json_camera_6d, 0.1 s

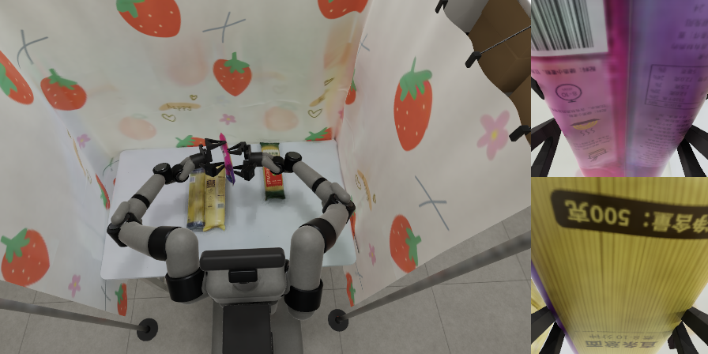R -144 -63 1211, -100 3 8, -7 -81 -59, 78. L -159 -95 1248, 89 -31 34, 6 82 57, 90. Camera 1279, 0 -48 -88
{"right": {"position": [-0.144, -0.063, 1.211], "rotation": [-0.050, 0.592, -0.805, -0.073, -0.806, -0.588], "gripper": 0.078}, "left": {"position": [-0.159, -0.095, 1.248], "rotation": [0.455, 0.489, -0.745, 0.060, 0.817, 0.573], "gripper": 0.090}}

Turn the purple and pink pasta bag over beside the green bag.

{"right": {"position": [-0.136, -0.063, 1.209], "rotation": [-0.052, 0.599, -0.799, -0.070, -0.801, -0.595], "gripper": 0.060}, "left": {"position": [-0.171, -0.089, 1.244], "rotation": [0.461, 0.484, -0.744, 0.063, 0.818, 0.572], "gripper": 0.090}}
